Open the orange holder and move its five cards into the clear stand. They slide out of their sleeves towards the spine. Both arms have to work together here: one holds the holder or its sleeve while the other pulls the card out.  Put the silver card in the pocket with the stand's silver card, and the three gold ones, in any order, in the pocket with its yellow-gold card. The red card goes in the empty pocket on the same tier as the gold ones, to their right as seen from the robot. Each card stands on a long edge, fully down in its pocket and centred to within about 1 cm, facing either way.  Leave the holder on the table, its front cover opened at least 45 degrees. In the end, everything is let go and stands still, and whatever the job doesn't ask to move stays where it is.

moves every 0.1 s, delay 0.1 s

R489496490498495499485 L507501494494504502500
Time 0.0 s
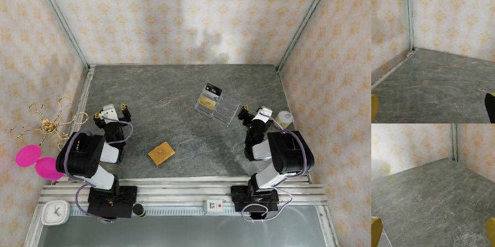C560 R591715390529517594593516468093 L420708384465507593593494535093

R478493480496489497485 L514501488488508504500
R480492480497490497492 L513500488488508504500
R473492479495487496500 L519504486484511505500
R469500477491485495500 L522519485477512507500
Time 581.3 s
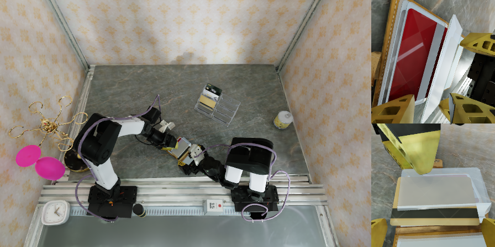C560 R506738340431540561566499575084 L496735344573564478562423485027

L502498501
L502498501
L502498501
L502498501
L502499500
L501499499
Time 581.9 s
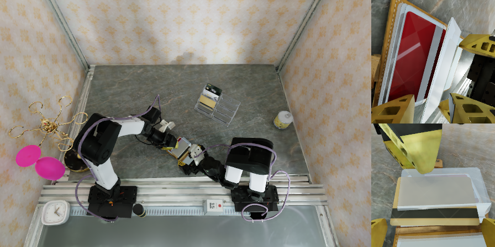C560 R506738340431540561566499575084 L496735345574564478562423484027

hold
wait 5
L503499497
L505499496500500502500
L507499495
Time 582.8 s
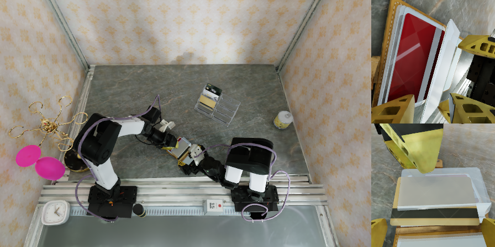C560 R506738340431540561566499575084 L496735345574564478562423484027

L508499495501500504500
R503501499499500499500 L507499496502500503500
R505501497499500498500 L507498497502500503500
R508502495497500496500 L506497498
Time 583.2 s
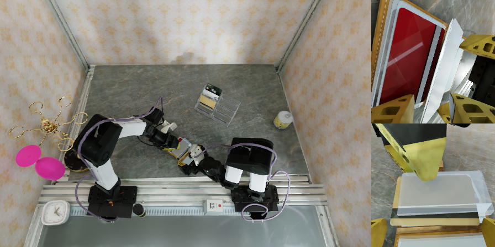C560 R506738340431540561566499575084 L498736343571567478565425484027

R510503493496500496500 L505497498
R511504493496500496500 L504497499
R513508492496500495500 L502497502
R515511491495500493500 L500498504
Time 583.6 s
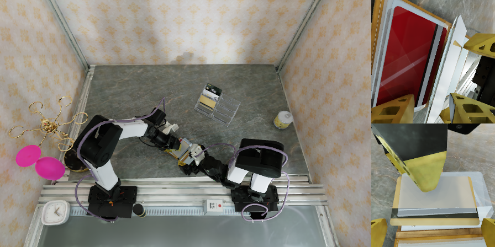C560 R506736339431541560566500575084 L499735342571567477565426484027

R516511491495499493500 L500498505
R515509491495499493500 L500499504
R514511492496499493500 L499500504
R511513493497499494500 L499500504
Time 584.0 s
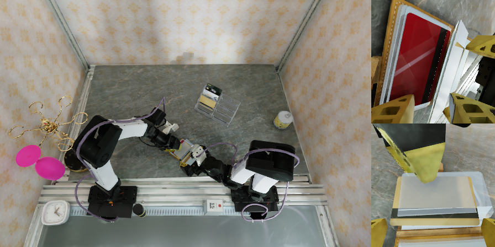C560 R509735337432545559566500575084 L499735342571567478565425483027

R509514494497499495500 L499501503
R508512495498499496500 L499501503
R508511496498499496500 L499501502
R507511496498499496500 L499501502
